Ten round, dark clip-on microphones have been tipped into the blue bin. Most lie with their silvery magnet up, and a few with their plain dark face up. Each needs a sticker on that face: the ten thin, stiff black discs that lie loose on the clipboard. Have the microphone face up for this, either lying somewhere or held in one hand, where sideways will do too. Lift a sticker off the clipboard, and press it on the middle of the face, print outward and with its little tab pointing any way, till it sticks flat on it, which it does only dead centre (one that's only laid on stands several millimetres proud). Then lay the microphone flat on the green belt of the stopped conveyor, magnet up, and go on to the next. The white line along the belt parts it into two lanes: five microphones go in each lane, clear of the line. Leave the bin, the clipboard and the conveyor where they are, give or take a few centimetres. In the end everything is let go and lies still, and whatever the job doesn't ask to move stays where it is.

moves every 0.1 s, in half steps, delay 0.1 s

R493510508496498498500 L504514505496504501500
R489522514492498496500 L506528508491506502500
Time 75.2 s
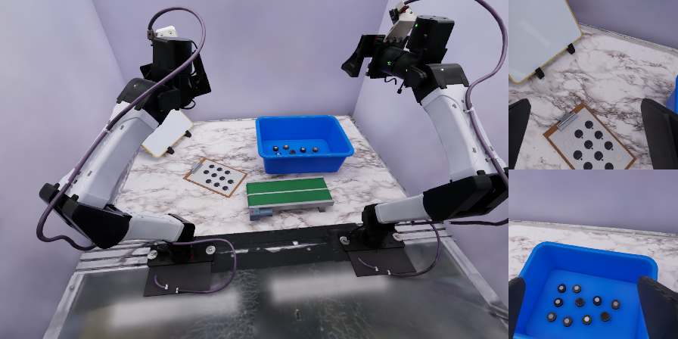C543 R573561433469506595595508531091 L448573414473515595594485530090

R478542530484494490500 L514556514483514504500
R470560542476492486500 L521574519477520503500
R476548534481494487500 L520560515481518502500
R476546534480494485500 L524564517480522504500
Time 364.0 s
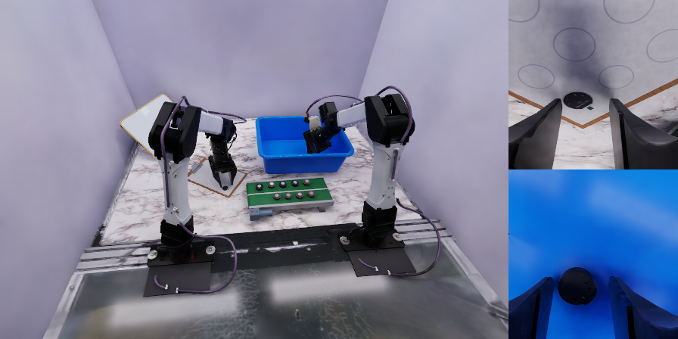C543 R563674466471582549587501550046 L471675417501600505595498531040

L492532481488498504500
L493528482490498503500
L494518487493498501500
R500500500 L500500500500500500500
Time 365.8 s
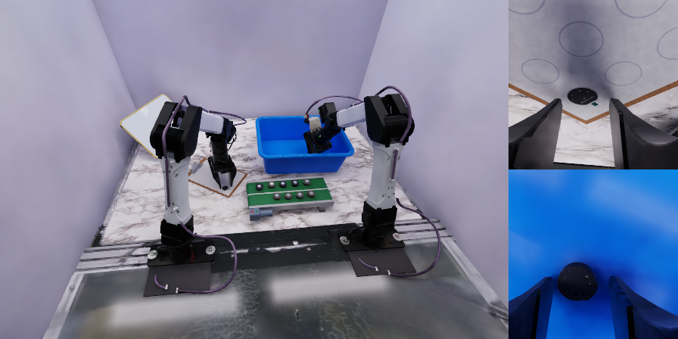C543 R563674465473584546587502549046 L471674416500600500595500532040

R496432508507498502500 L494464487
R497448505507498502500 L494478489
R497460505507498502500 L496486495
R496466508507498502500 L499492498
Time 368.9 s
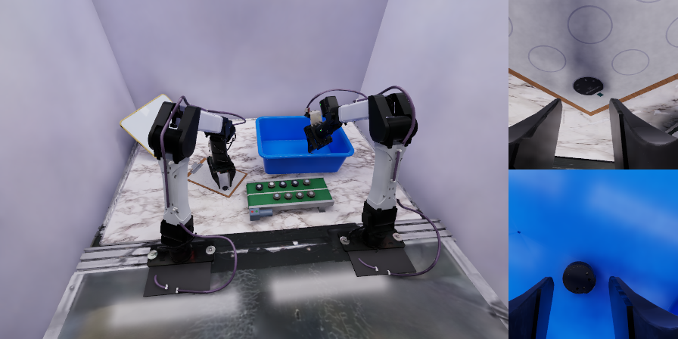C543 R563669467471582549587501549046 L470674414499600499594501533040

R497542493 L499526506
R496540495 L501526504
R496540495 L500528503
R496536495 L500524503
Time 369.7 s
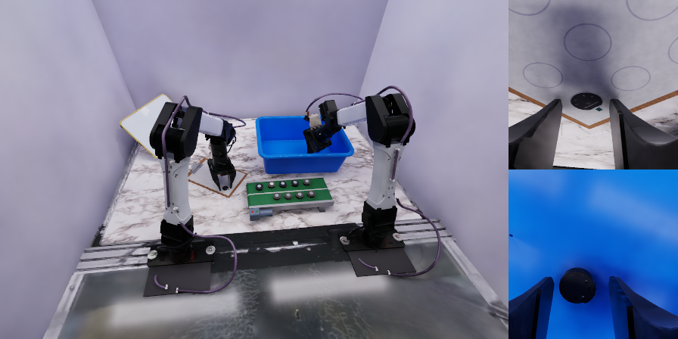C543 R563672467471582549587501549046 L470677414499600500594501533040

R498526491 L500514500
R498524491 L500514500
R498516494 L500514500
R499504498 L500514500
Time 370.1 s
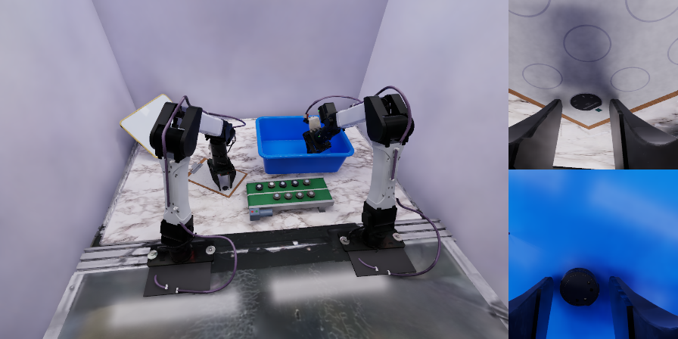C543 R563675466471583548587501549046 L470677414500600500594500533040

L500514500
R500496503500500500469 L500514500497502500483
R500496503500500500469 L500514500498502501483
R500496503500500500477 L497512500497502503487
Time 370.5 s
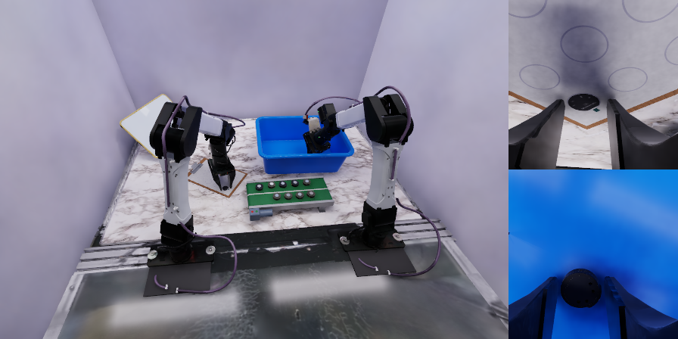C543 R562675465471583548587502550034 L471677414501600500594499533030

R498498501500500500488 L496510498
R498498501500500500488 L496510498
R500496503500500500488 L497508500
R501498502 L496508498
L496510498498502504489
L496508498498502504489
L496510498498502504491
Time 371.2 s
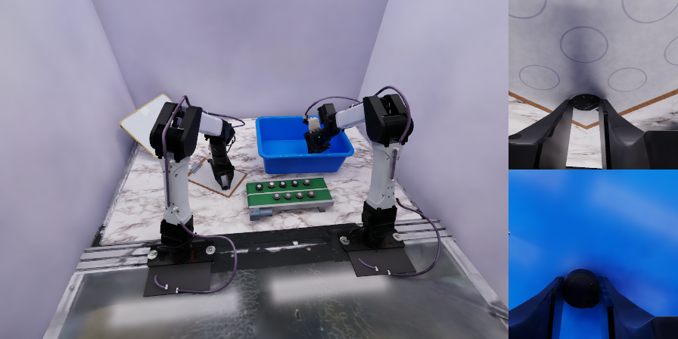C543 R562675465471583548587502550029 L471677414501600499594499534022

L496510498498502504491
L496510498498502504491
L496510498
L496510498
L496508498
L496510498
L496510498
L496510498
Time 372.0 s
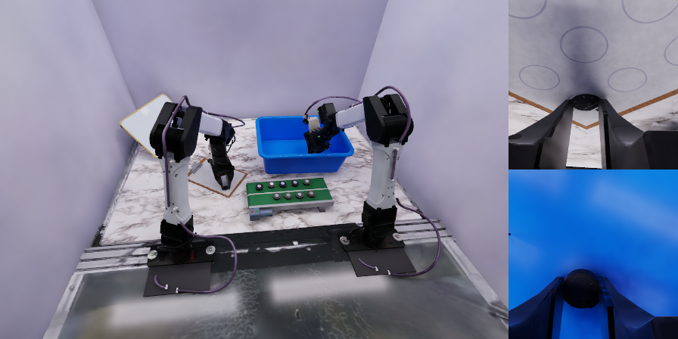C543 R562675466471583548587502550029 L471677414501600499594499534022

L496510498
L496510498
L496508498
L496510498
L496510498
L496510498
L496508498
R498482501 L496498498
R498466501 L496486498
R493430495 L494460499
R490400488500498500490 L493436498498504504490
R484382474502494499490 L489426496500512503490
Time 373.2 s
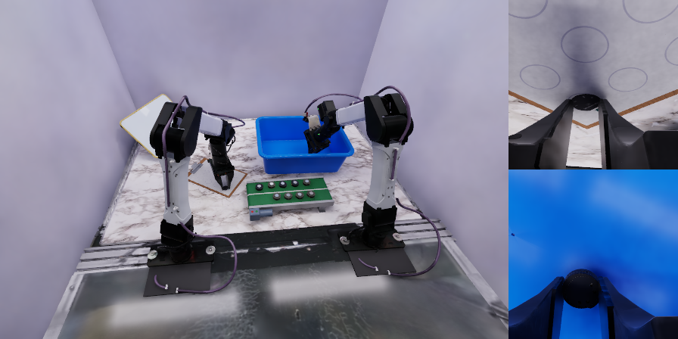C543 R562671466472584546587502550029 L470676414500600498594500533022

R478370466503492500490 L485426491501520502490
R473372460506490501490 L482428484503526500490
R480406462503492500490 L483432485504524499490
R482418458500492500490 L484434490506526498490
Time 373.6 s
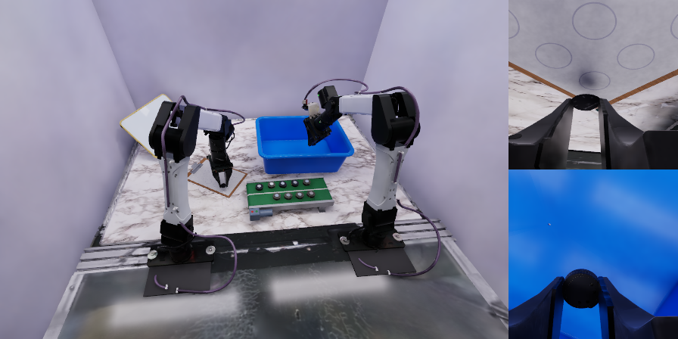C543 R558654464469583547585501553029 L468671412499600495597502525022

R481418454497492500490 L484436490509528498490
R475406453499490498490 L483440488507530497490
R477410459503492500490 L485444491509526498490
R475408453504492502490 L484446490506528498490
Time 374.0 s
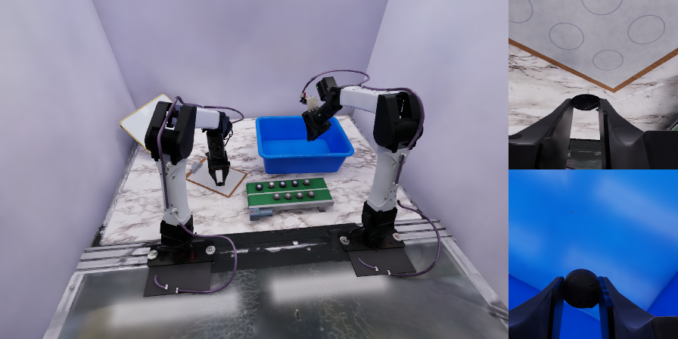C543 R555646460468584544583502556029 L466668411500600496599501516022

R473414445503492500490 L483450485506528498490
R468412438500490500490 L481450482506532498490
R473424447503492500490 L484450487506526498490
R469432440503494500490 L483452483506526498490
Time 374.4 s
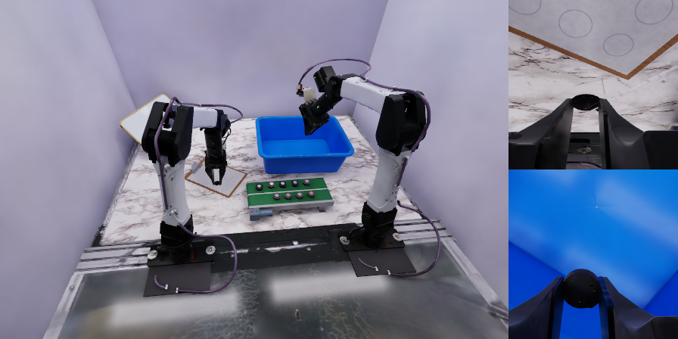C543 R549634454464583542578502562029 L464664410500600497600500502022

R467442431502496499490 L481456479504528499490
R458442423502494499490 L480456478504532499490
R465448438 L482460478504526499490
R468458438504498502490 L481462477504526499490
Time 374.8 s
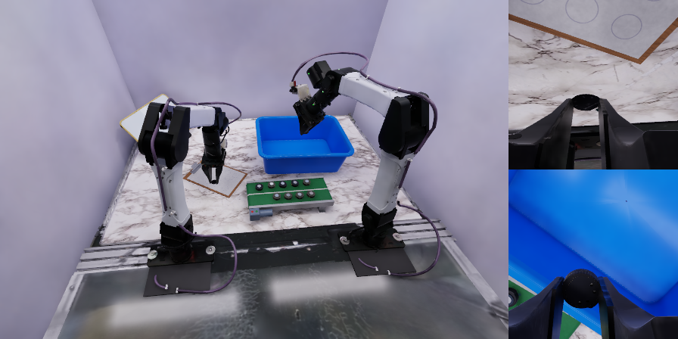C543 R542630446462584539575502566029 L462662408500600497600500492022

R468470436504500502490 L479464474502528499490
R458480426503500500490 L477464472502530499490
R466488432 L480466475502526499490
R469504433502500499490 L481466474504528499490
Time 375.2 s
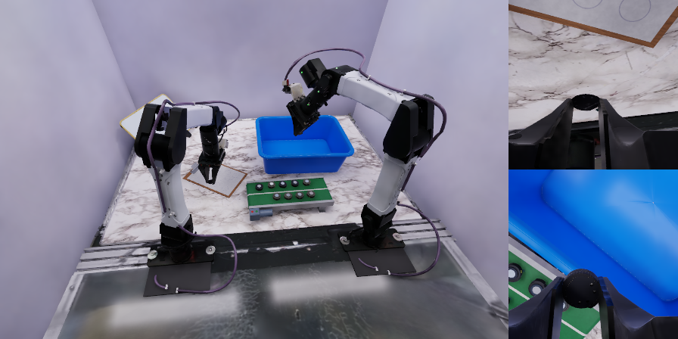C543 R534625437459583538571503570029 L459660406500600497598500481022

R471516436502502499490 L481466474503528497490
R465524428503500497490 L479464471503532497490
R467512447 L481466477503526497490
R463512451508500504490 L483468475502528499490
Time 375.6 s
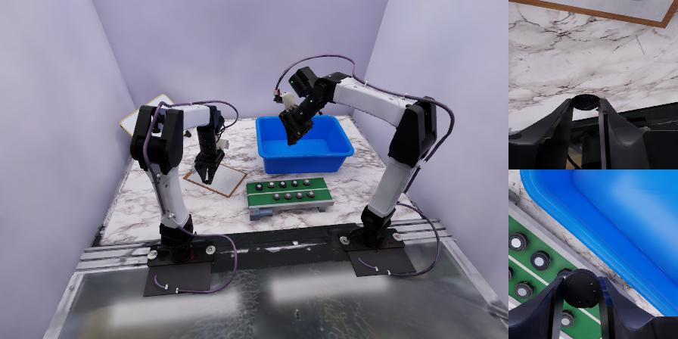C543 R528629425460585534568503573029 L457658404500600497595499470022

R465516456508504504490 L481468474502528499490
R460526447508502504490 L479468471502532499490
R465520456508502504490 L483468473502526499490
R463522458508502507490 L481468474502526499490
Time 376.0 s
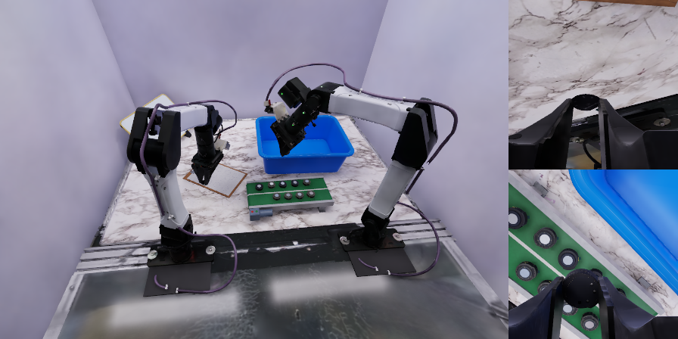C543 R521634416459586532565503576029 L454657402500600497591499459022

R463524461508504507490 L481470474502528499490
R458532452509502505490 L479470471502530499490
R464524459508500507490 L483472473502526499490
R464526462508502507490 L483470473503528497490
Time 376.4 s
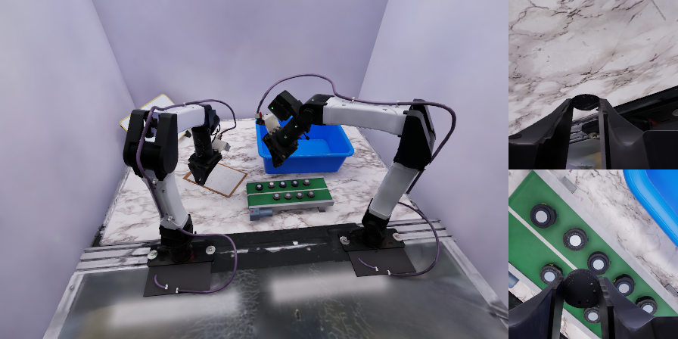C543 R514639407458586530561503579029 L452655400500600497586499449022

R464530465509504508490 L483470473502530499490
R456540456508502507490 L479470471502532499490
R463536461507502505490 L484472474502526499490
R463542463507502505490 L480472470502530499490
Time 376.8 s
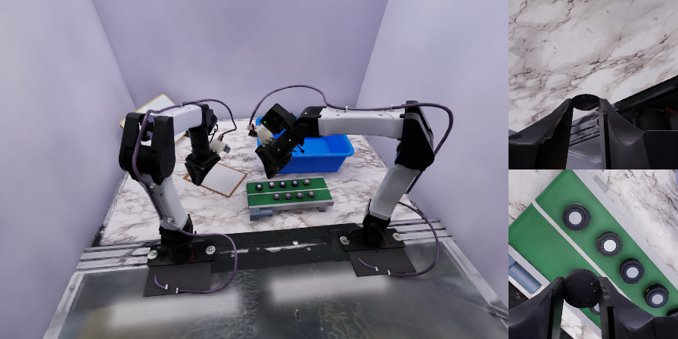C543 R508644399455585529558503581029 L450653398500600497579498439022

R465550472507504502490 L479470468502534499490
R470554473506504501490 L479472468502532499490
R475558476 L476468468502536499490
R483554488505506503490 L476470468499536498490
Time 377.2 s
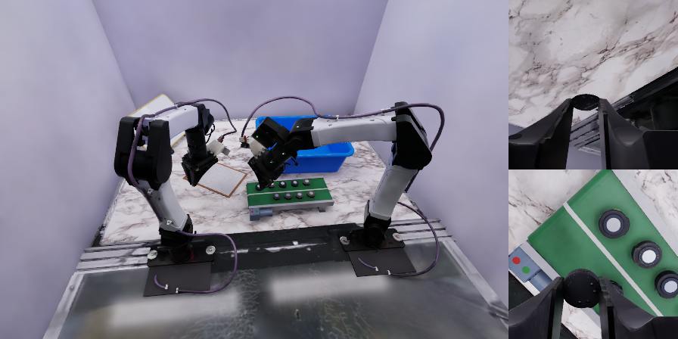C543 R503650393454584528555503583029 L447651396500600498570499429022

R489546496505506503490 L480474470499534498490
R493542501505506503490 L485476471499530498490
R495538504507506502490 L487480472499526498490
R499534506507506502490 L490480475499520498490
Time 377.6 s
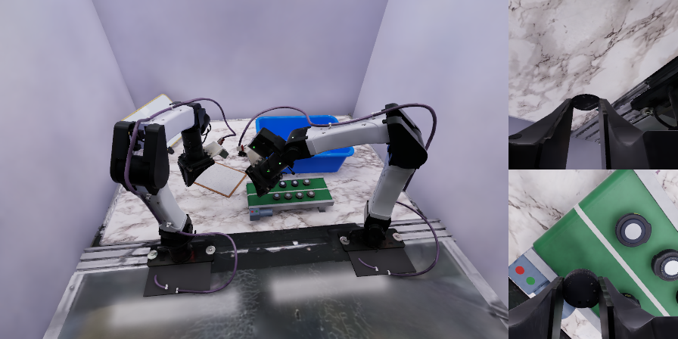C543 R501656391454584528555503583029 L444649394499600498560499420022

R501532507507506502490 L491480476499518498490
R502530506506506501490 L492482478500514497490
R502528506506506501490 L492482478502514499490
R504530505506506501490 L492480478502514499490
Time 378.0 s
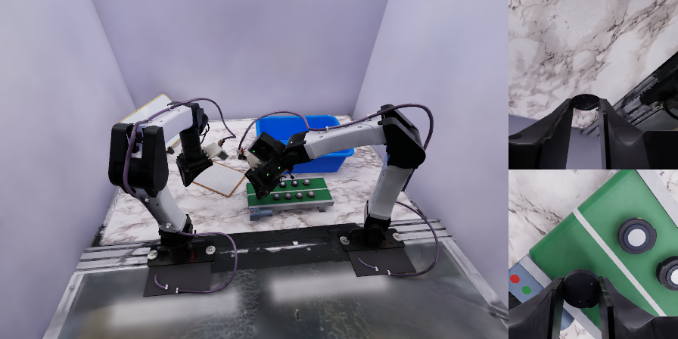C543 R500659391453584528555503583029 L442649393499600498554499416022

R505528503506506501490 L494480479502514499490
R505524503504506499490 L496482480499510498490
R505516503504506499490 L498486481499508498490
R505514503504506499490 L499486483
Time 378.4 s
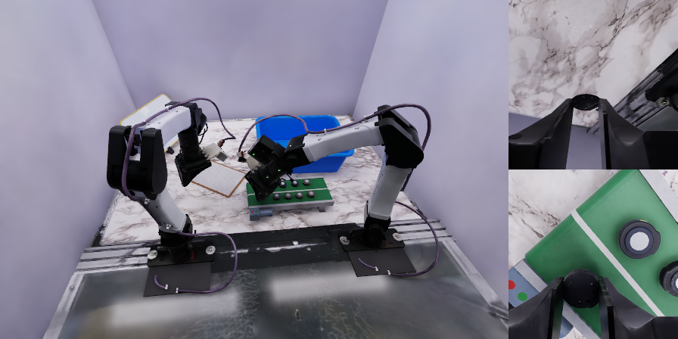C543 R500662391453584529556503583029 L441648392499600499550499414022

R505510503506506501490 L500486484
R505510503506504501490 L500486484
R505510503 L501488486
R505504503 L502490490
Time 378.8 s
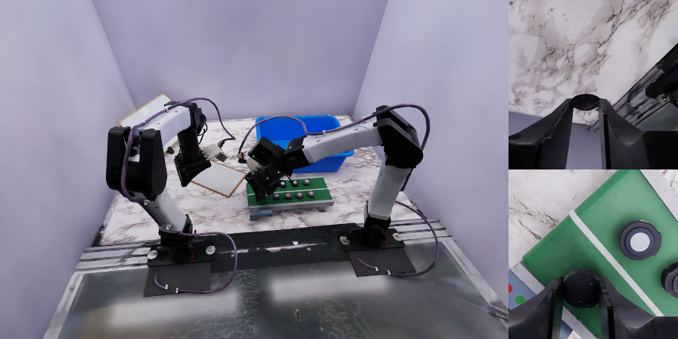C543 R500663391454583530556502583029 L441647391499600498549499413022

L502496496
R500496503
L503500503
L503500503
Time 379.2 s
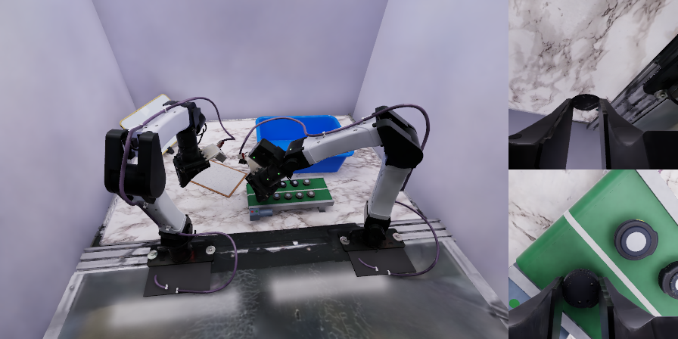C543 R501663392454583532557500582029 L441646390499600498548499412022

L503500503
L503500503
L503500503
L503500503
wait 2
R502498499498500501519
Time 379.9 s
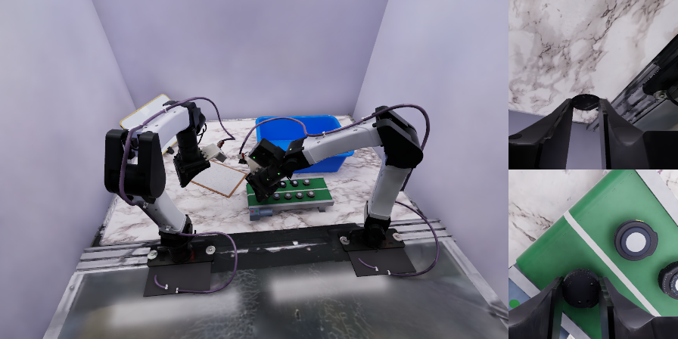C543 R501663392454583532557500582029 L441646390500600498548498412022

R502498499498500501519
R502498499498500501516
hold
hold
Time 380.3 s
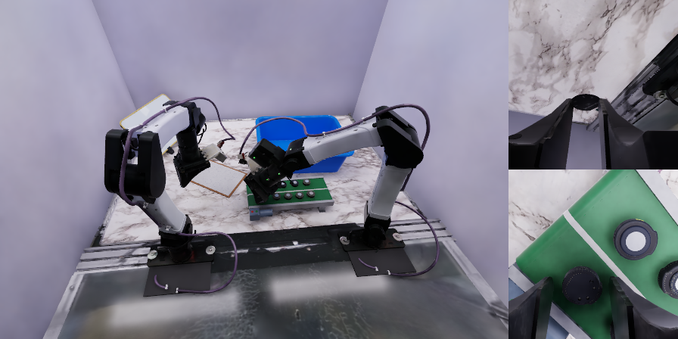C543 R501663391454583532557500582047 L441646390500600498548498412022

hold
hold
R499484498
R499466498
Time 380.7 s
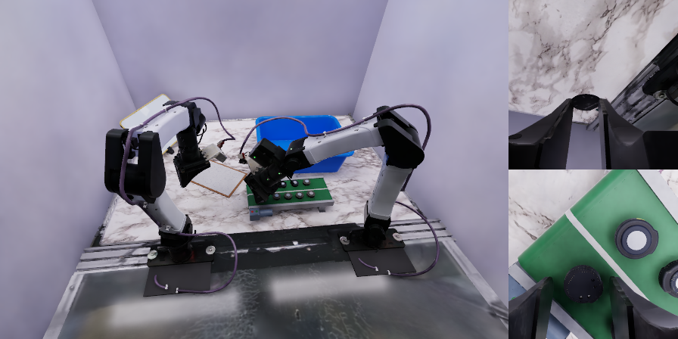C543 R501663391454583531557501582047 L441646390500600498548498412022

R501438502
R499408506498502504500
R496402508499502506500
R514408514491508518500
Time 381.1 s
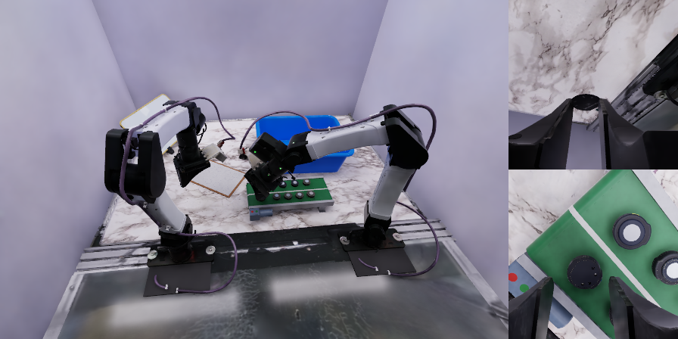C543 R501656391453583531557502582047 L441646390500600498548498412022

R536424525482514525500
R549440535472520533500
R552452535469520538500
R544470526469516541500
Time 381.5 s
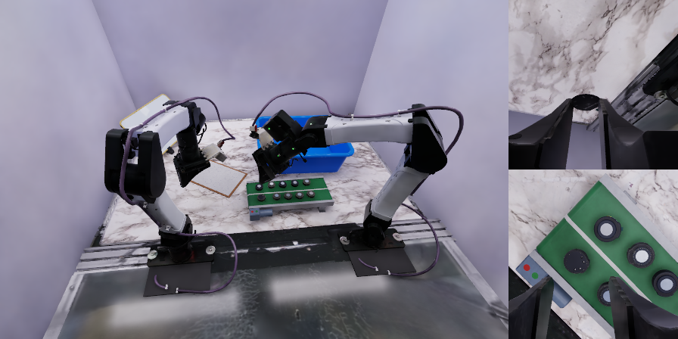C543 R506642397444577531563515576047 L441646390500600498548498412022

R535478521468514544500
R527476524469514548500
R523468528472514551500
R520464530472512554500
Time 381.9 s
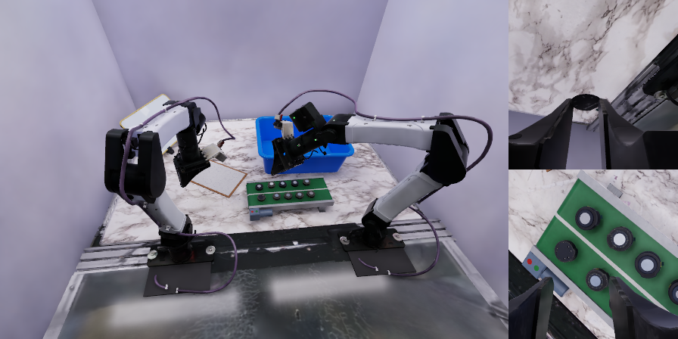C543 R516639402434569528567538564047 L441646390500600498548498412022

R520462530473512555500
R520464530473510555500 L516500500
R521464529473510555500 L530502499
R521462529474510554500 L557502500
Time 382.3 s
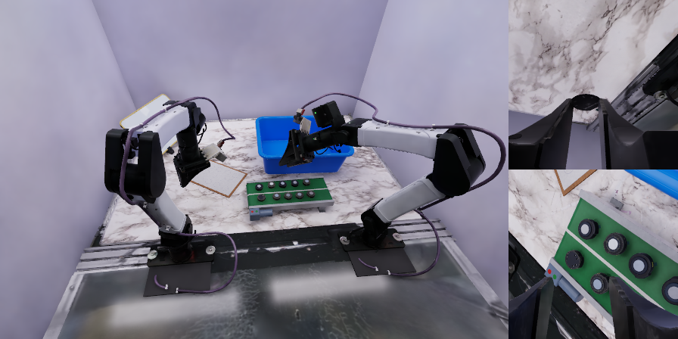C543 R524636409422556529562561549047 L442646390500600498548498412022

R521462529477510554500 L580504500
R509464518484504544500 L567502500
R508466517487502538500 L571504499502490499490
R508464517489502537500 L575504501504488499490
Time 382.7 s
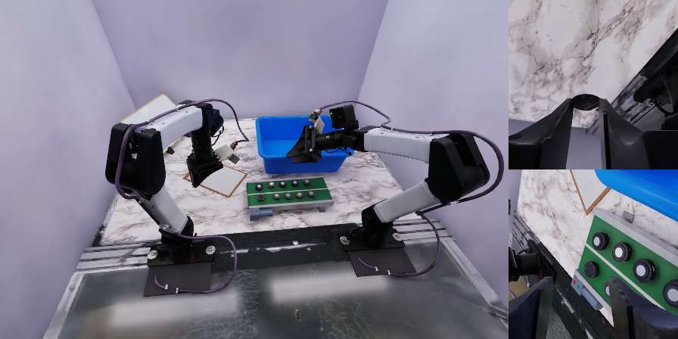C543 R529634414415542532552578535047 L452647389499600496545497411022

R518468522486504537500 L591504504504490499490
R523472525486508537500 L600506506504492499490
R522470524486506537500 L599506508504490499490
R522472524486506537500 L597506506506488498490
